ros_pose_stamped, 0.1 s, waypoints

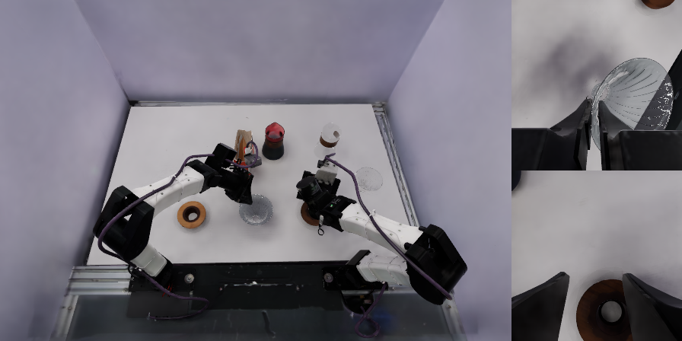R 276 -195 90, 81 -19 -56, -25 -97 -4, 56. L 236 28 96, 7 -70 -71, -70 -55 47, 5. Camera -164 13 953, 51 -1 -86, -1 -100 0
right_pose: {position: {x: 0.2759, y: -0.1948, z: 0.0896}, orientation: {x: 0.874, y: -0.123, z: 0.469, w: 0.041}}
right_gripper: {position: 0.0560}
left_pose: {position: {x: 0.2361, y: 0.0283, z: 0.0963}, orientation: {x: 0.862, y: -0.337, z: 0.172, w: 0.337}}
left_gripper: {position: 0.0047}

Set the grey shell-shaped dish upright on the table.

right_pose: {position: {x: 0.2425, y: -0.1764, z: 0.0874}, orientation: {x: 0.885, y: -0.059, z: 0.461, w: -0.022}}
right_gripper: {position: 0.0545}
left_pose: {position: {x: 0.2397, y: 0.0249, z: 0.0972}, orientation: {x: 0.858, y: -0.340, z: 0.184, w: 0.339}}
left_gripper: {position: 0.0000}
